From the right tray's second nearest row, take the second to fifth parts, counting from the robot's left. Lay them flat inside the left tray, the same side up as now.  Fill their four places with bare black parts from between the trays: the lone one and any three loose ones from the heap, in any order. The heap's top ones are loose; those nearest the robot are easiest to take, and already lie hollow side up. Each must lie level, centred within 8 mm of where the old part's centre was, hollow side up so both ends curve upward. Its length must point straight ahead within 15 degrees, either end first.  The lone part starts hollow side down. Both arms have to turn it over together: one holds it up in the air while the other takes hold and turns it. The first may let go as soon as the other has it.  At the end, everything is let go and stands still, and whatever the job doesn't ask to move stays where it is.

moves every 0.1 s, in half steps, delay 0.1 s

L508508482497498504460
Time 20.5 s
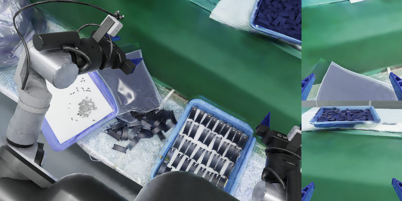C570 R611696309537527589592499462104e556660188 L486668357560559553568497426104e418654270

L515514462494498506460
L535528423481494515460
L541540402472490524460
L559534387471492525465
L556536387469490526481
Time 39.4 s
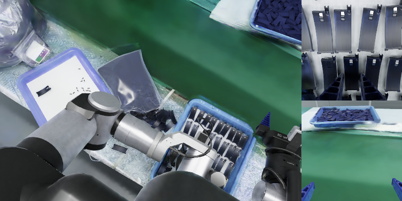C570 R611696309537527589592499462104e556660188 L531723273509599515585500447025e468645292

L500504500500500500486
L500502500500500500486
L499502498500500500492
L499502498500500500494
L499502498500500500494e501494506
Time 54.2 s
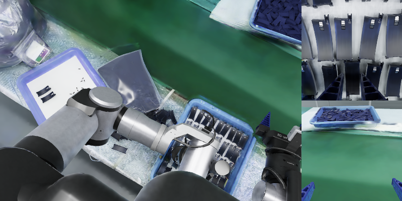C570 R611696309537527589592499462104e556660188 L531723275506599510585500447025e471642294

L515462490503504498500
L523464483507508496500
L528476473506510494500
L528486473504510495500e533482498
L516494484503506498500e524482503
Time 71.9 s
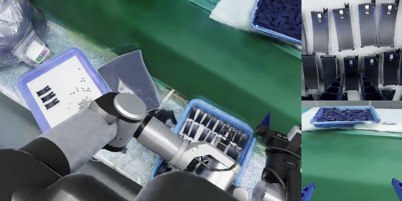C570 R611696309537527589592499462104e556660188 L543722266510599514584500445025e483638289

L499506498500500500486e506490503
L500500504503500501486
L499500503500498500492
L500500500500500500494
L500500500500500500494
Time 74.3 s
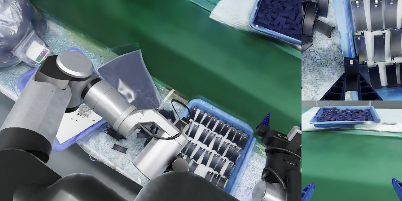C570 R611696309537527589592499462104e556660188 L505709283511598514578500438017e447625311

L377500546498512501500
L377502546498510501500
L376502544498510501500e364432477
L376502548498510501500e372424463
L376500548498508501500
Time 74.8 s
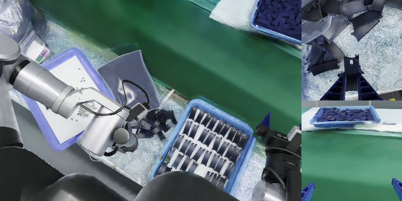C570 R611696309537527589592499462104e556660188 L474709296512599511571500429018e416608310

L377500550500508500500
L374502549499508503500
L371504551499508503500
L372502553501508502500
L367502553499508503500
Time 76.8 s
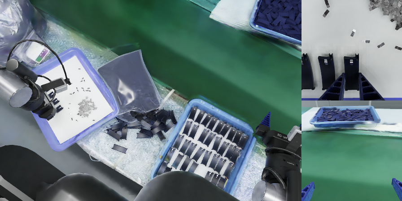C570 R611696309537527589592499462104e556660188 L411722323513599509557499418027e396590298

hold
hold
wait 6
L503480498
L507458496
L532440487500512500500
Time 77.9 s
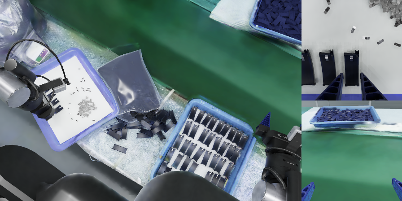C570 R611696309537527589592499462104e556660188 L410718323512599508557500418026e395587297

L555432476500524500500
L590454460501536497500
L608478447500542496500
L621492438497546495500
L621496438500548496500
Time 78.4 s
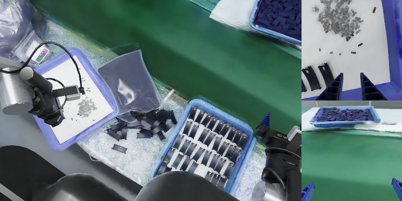C570 R611696309537527589592499462104e556660188 L427709314514599505533500406026e395581295

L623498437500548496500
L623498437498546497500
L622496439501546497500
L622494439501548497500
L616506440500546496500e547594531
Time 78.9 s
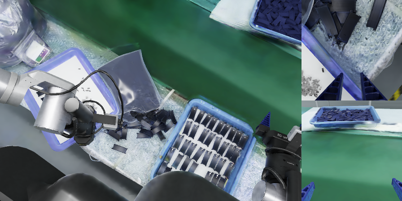C570 R611696309537527589592499462104e556660188 L459709296515599497487499401026e403595303

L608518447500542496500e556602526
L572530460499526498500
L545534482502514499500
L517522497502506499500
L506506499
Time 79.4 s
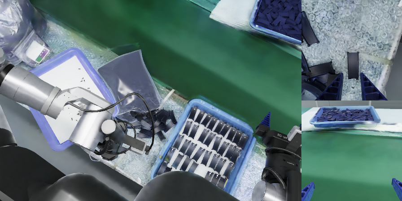C570 R611696309537527589592499462104e556660188 L475716287516598493466499406026e412612308

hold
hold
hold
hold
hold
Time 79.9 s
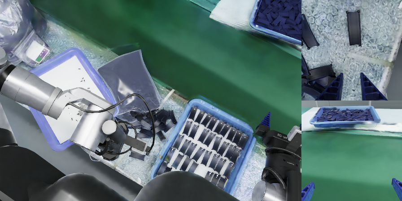C570 R611696309537527589592499462104e556660188 L475716288516598494466500406026e413613308

hold
L515492494
L529482486
L563484474499496498500
L583494468502492499500
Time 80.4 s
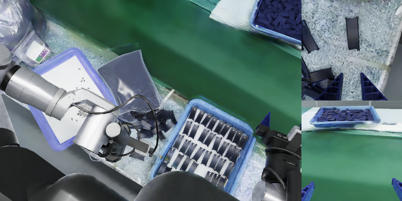C570 R611696309537527589592499462104e556660188 L479714285515599494467499406026e416615309

L572506474501492497500
L551514485
L523512496
L511502499
hold
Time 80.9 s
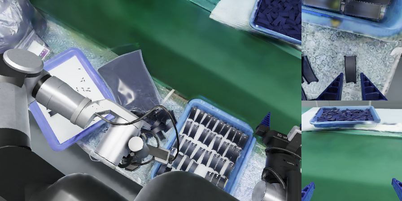C570 R611696309537527589592499462104e556660188 L491716280517598494471499404026e427625310

L504498503
L504498503
hold
hold
hold
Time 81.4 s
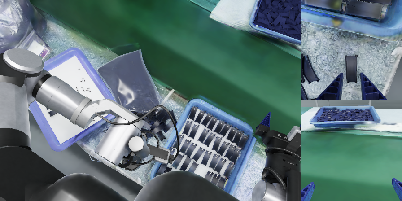C570 R611696309537527589592499462104e556660188 L491716280517598495471500404026e427625309

L501516502
L501532502
L497538499
L496534497
L496526497
L496518497
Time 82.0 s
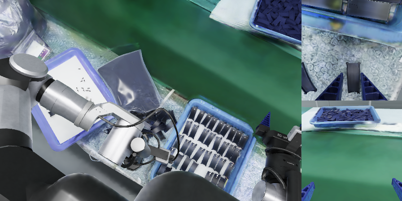C570 R611696309537527589592499462104e556660188 L492722281517598495471500404026e428628308

L497512499
L499508498
L498506497500498500485
L498504497500498500485
L496502497499500503492
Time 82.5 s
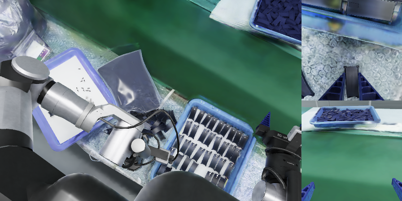C570 R611696309537527589592499462104e556660188 L492724281517598495472500404017e428629308

L496502497499500503494
L496502497498500501494
L496502497500500500494
L496488497500500500504
L496474497
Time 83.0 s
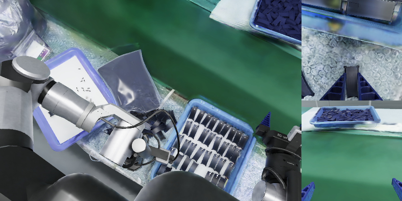C570 R611696309537527589592499462104e556660188 L492724281516599495472500404017e428628308

L502452499
L505440502
L505446502
L504458503
L503478501e493498499
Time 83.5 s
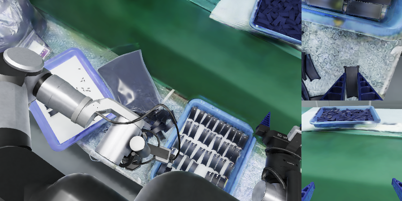C570 R611696309537527589592499462104e556660188 L491712280516599495472499404017e427624310

L503492501e494504497
hold
hold
hold
R483494489483496519460 L515488506496498497500
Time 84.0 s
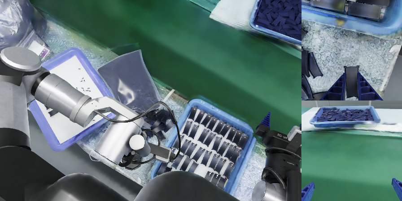C570 R611696309537527589592499462104e557660188 L492712281516599495472500404017e427623310

R462490477467492539460 L529478511494494497500
R449464469471484555460 L545464523485486490500
R435460465476480568460e600460486 L550456520476482486500
R438462459480482571472e589460492 L551452526471476482500
R437466460484486570487 L554448523468474479500
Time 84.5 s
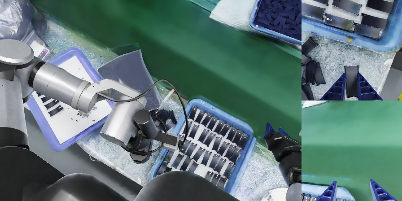C570 R595692300499560580587540471035e570655186 L502702282527594479482484403017e425618312

R440470458489492568500 L551448522469472481500
R440472458493494566500 L549450519467472482500
R440472458501496564500 L547450515466472480500
R440472458506498561500 L545448516466470480500
R437478457511498558500 L544448514464472481500
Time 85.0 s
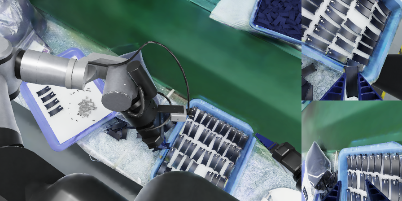C570 R578683290459548577550583475033e573653184 L515688285550577461500455411017e419616310

R437476460518498554500 L544448514465472483500e483524482
R434474463525498550500 L544448514467472482500e484530479
R432472464530496545500 L546446509466472480500
R429472471537492541500 L545448512464472481500
R428470478542490539500 L545448512464472481500
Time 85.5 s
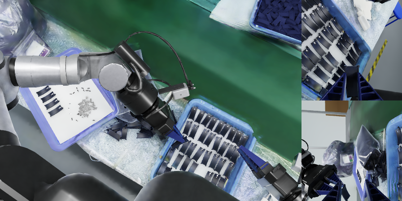C570 R561676282442510581515599498033e563657181 L525675287570555455509430429017e416620307

R425470489544486535500 L543450512467474482500
R425468496550482532500e495506553 L542450509470476482500
R435470506549482514500e517498559 L537456509476482486500
R446484509542486497500 L531464506483486489500
R471488509525494495500 L517480506491492496500
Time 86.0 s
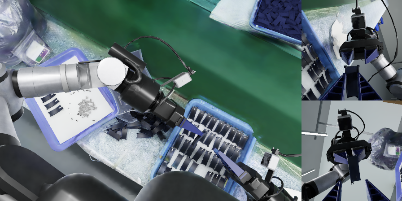C570 R542667280433463564492589544033e558660192 L537662289586531459509412453017e415627303

R491496505507498501500 L503494501
hold
hold
hold
hold
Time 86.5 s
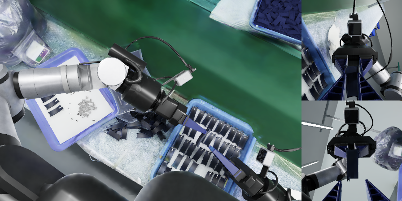C570 R541666280432461562491588547033e558660196 L537662289586530460509412454017e415628302

R486492512
R472486524
R464486527
R469488522e503500489
R478490514e515498485
R481498506
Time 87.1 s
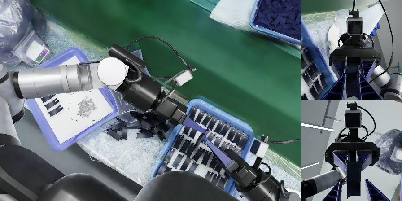C570 R535663286433460562491588547033e557660196 L537661289586530460509412454017e415628302

R488498507
R491498505
R495500503498500501478e511496491
R497500499498500501478e513496490
R496504497499498498487
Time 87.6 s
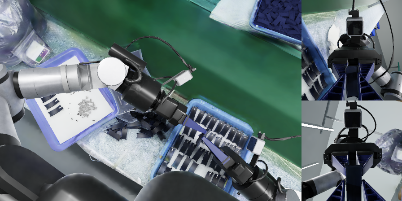C570 R534662287433460563491588547018e558660195 L537661289586530459509412454017e415628302

R496502497499498498494
R496502497500498500494
R497502499500500500494
R497502499500500500504
hold
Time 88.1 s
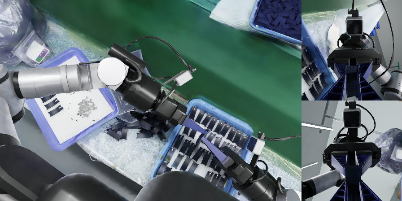C570 R533662287433460562491588547018e559660194 L537661289586530459509412454017e415628302

hold
hold
L503500501500500500519
L503500501500500500519
L500500500500500500513
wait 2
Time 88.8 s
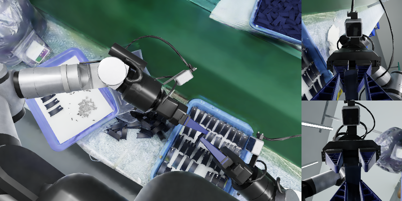C570 R533663287432461562491588546017e559660194 L537661289587530460509412454036e414627302

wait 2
L483496507
L467490514
R514510488493500492500 L445484533
R525522475485502485500 L432484547
R524536469474504473500e536482421 L428492565
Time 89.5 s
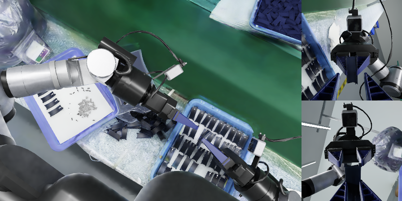C570 R536665285431467565496591542017e561658189 L527658295586530459508412454036e410625301

R516542471465504462500e541474409 L431496573
R506542469463504459500 L432500579500498500540
R505540472463504459500 L435504582500498500540e498504497
R501542472463504459500 L437506581500498500540e505508502
R500542475466504459500 L441504579500498500535
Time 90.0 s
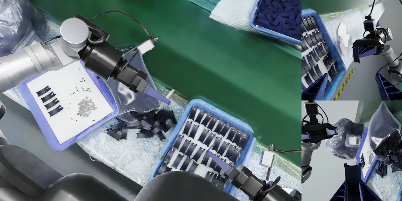C570 R540677279432517572532594508017e572650171 L509659313586530459508412454080e406622299

R497542474464502460500 L455500564500498500523
R499542473463502459500 L470498549500498500509
R498540476465502458500 L486498524
R496540477466502459500 L498496508
R497540481464502460500 L502496499
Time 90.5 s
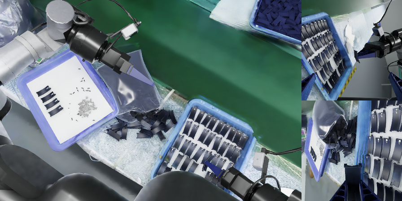C570 R542691272451563560563573474017e583642169 L502659323586530460510412454102e408622301

R497542483464502460500
R497540486464502460500
R497544486464502460500
R499544489464502460500
R499548489462504460500
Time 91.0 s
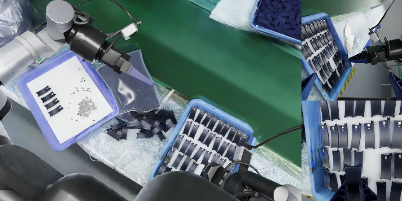C570 R543703267483593534582533452017e584645189 L502659323586530459509412454102e408622301

R501554493464504460500
R502560495464504460500
R503560496477502476500e484494570
R500554500493500492500e508486527
R510532497
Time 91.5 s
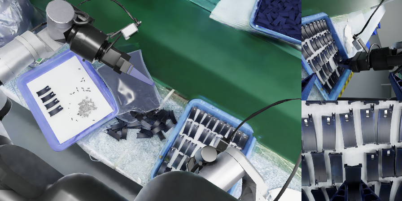C570 R543717266507599512584501446017e577649210 L502659323586530459509412454102e408622301

R503510498
hold
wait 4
R501512502497500502500
R500526504495500503500
R498524505
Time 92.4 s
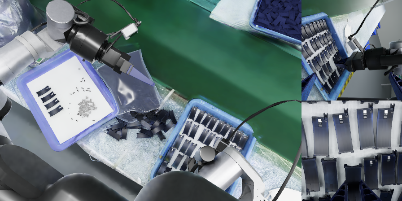C570 R543721266507599510584500446017e578648210 L502659323586530459509412454102e408622301

R498518501e505492509
R497512499e509490509
R502510499
R497504499498498501514
R497502499498498501507
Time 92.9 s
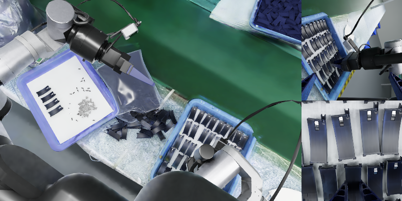C570 R543724266506599509584500446020e578647212 L502659323586530459509412454102e408622301

hold
hold
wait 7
R499476498
R499452498
R520418507502502499540
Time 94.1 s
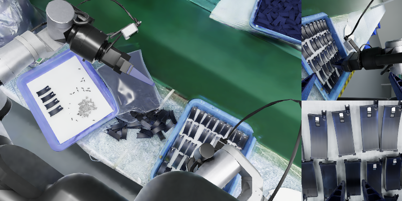C570 R543720266506599508584500446025e581644212 L502659323586530459509412454103e408622301

R536400507503500501540
R565406514504500500540e567432509
R585420513503500498540e576420501
R604434515503500496536
R602444514502500499521
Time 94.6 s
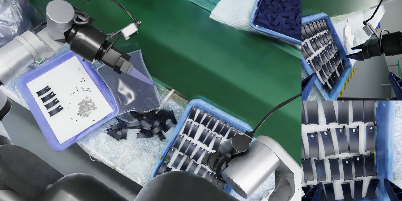C570 R560699267505599509585500447097e593632213 L502659323586530459509412454103e408622301

R585458513502502499507
R565468510e534442488
R532484505e523458496
R517494502
hold
